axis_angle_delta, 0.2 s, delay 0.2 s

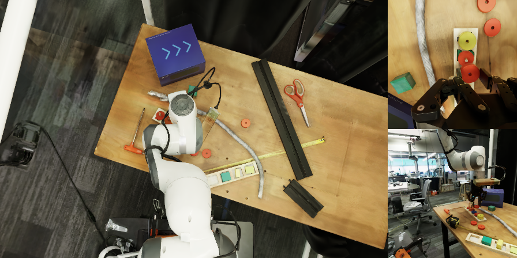R 566 36 78, 0 0 -100, -89 46 0, 35. Camera 332 -14 1374, 17 1 -99, 6 -100 0

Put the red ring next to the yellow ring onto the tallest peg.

position: 2.5 5.3 1.2; rotation: -0.49 -0.50 -0.71 0.4; gripper: 2.0
